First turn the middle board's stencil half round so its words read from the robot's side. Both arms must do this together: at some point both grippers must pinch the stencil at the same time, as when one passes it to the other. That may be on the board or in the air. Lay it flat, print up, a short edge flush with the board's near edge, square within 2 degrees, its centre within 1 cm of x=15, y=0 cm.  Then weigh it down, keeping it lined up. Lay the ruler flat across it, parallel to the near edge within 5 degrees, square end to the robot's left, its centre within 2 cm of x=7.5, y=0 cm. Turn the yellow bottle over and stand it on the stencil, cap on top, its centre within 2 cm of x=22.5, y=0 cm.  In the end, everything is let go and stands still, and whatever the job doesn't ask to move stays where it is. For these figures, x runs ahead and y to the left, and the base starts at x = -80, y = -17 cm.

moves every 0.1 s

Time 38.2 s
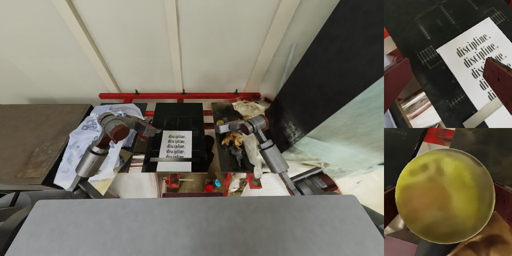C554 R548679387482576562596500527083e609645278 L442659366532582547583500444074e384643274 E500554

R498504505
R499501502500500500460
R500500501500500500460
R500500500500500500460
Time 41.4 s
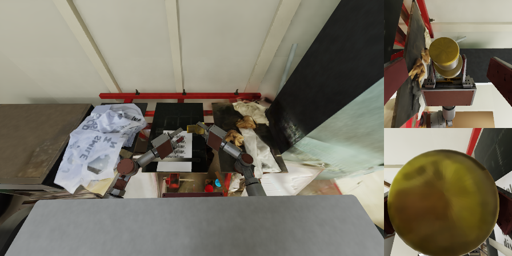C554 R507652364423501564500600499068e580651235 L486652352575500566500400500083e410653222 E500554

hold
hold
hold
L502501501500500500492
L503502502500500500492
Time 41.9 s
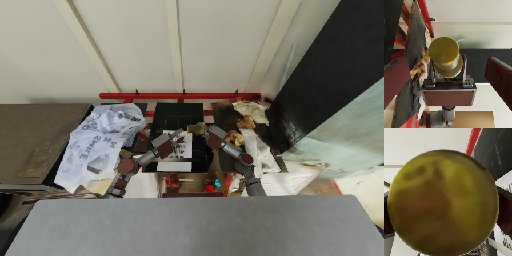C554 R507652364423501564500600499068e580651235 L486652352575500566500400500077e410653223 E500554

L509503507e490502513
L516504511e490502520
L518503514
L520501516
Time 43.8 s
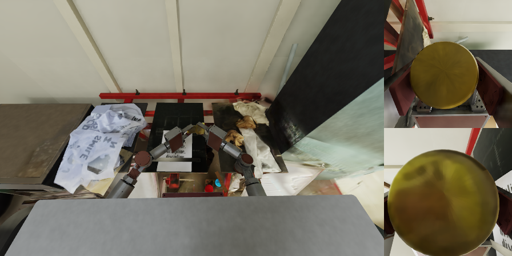C554 R508652364424501565500600499070e580651235 L499654363575500566500400500048e408653238 E500554

R501500500500501500517
R500500500500501500510
hold
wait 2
R504499497
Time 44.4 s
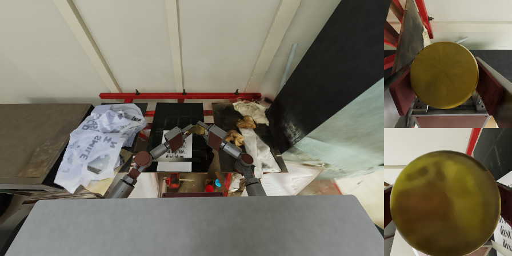C554 R508652364424501565500600499084e580651234 L499654363575500566500400500048e408653238 E500554

R507499494
R513500487 L497499501e487500506
R520501481 L494500501e483500507
R525501478 L486501503500500503490
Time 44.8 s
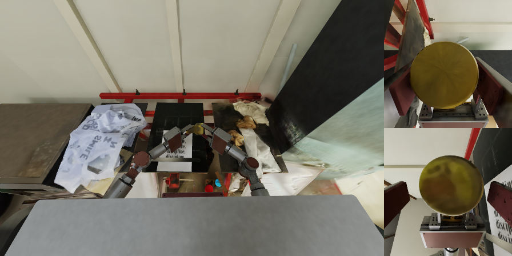C554 R513651359424501565500600499084e583651229 L498654363575500566500400500048e404654239 E500554

R527500476e521500476 L481500505500500504490
R527500476 L477500506501501514490
R526501477 L475502507501501525490
R519501483 L472502509502499537490
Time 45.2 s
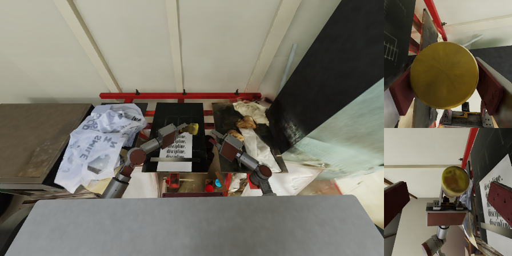C554 R526651349424501565500600499084e592651219 L487655365573522565529404500048e408653240 E500554

R513501488 L472501508501499544490
R507500494 L472502509501499547490e507495541
R502500498 L473504508501500548490e491493555
L476509508503501548490
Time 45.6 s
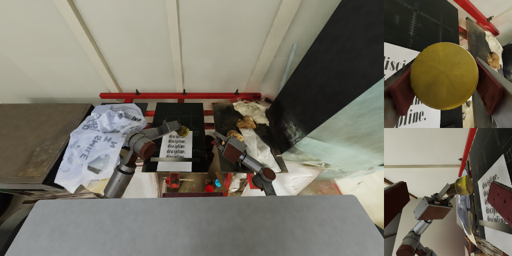C554 R528652347424501565500600499084e594650216 L475658368540565565585447501048e414651255 E500554

L482515505502500546490
L489519504501500537490e503487540
L495523503501500529490e498489533
L498525502501500518490
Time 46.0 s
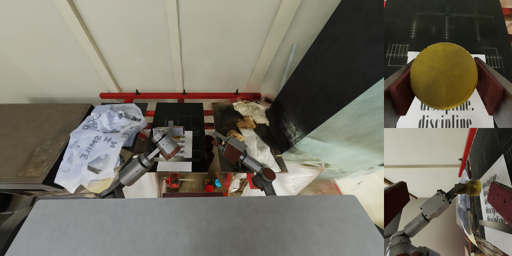C554 R528652347424501565500600499084e594650216 L471666370504576565600494501048e416646270 E500554

L499525501500500508490
L500522500
L499519500
L499512500
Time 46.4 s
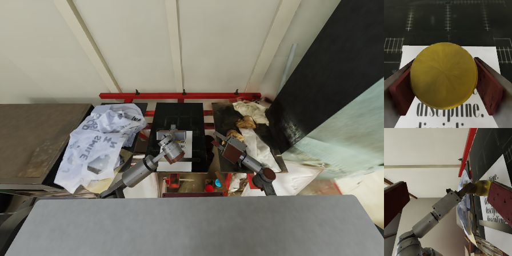C554 R528652347424501565500600499084e594650216 L471676369500577564600500500048e416647269 E500554

L500505500
Le495499503
Le495499503
hold
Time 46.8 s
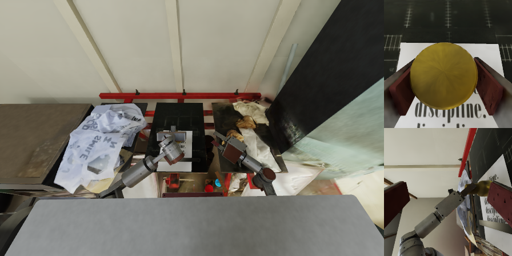C554 R528652347424501565500600499084e594650216 L471678369500577564600500500048e415647269 E500554

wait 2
L500501500
L500502500
L500502500
hold
L500501500500500500528
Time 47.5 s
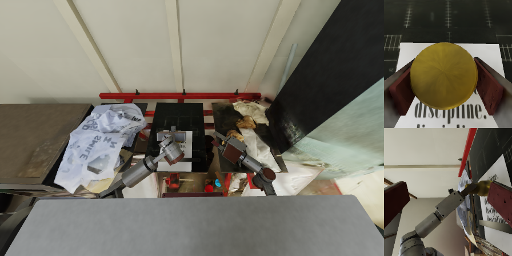C554 R528652347424501565500600499084e594650216 L471678369499577564600500501052e415647269 E500554

L500500500500500500528
L500500500500500500519
hold
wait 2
L499496497
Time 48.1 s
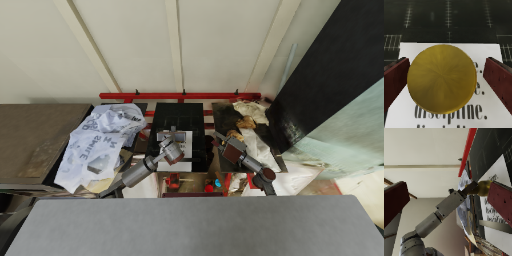C554 R528652347424501565500600499084e594650216 L471678369499577564600500501075e414647269 E500554

L499492494
L500483487
L500477481
L500475478
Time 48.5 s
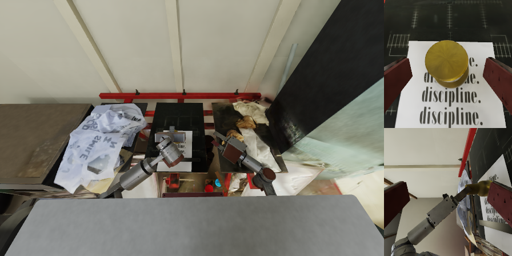C554 R528652347424501565500600499084e594650216 L471670363499577564600500501075e415647267 E500554

L500473476
L500475478
L500478481
L500486488
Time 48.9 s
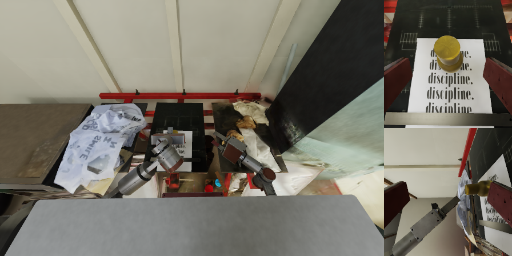C554 R528652347424501565500600499084e594650216 L471660355499577564600500501075e418648265 E500554

L500493495e506501493
L500497498e505501494
hold
hold
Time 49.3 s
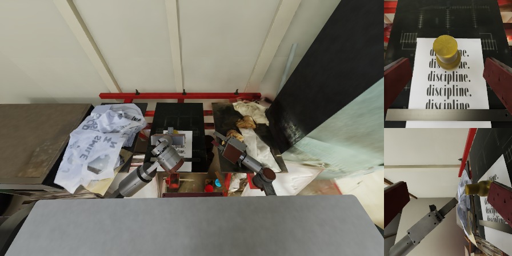C554 R528652347424501565500600499084e594650216 L471659353500577564600500500075e420648264 E500554

hold
hold
hold
hold
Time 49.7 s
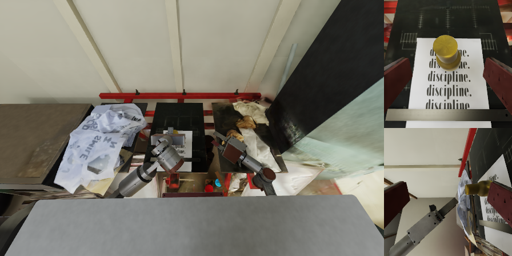C554 R528652347424501565500600499084e594650216 L471659353500577564600500500075e420648264 E500554

hold
hold
hold
hold
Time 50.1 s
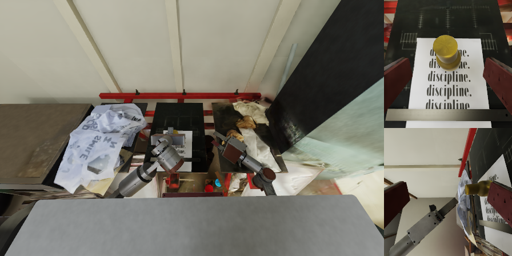C554 R528652347424501565500600499084e594650216 L471659353500577564600500500075e420648264 E500554

hold
hold
hold
hold
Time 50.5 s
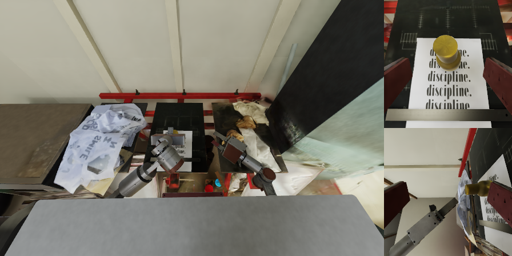C554 R528652347424501565500600499084e594650216 L471659353500577564600500500075e420648264 E500554

done
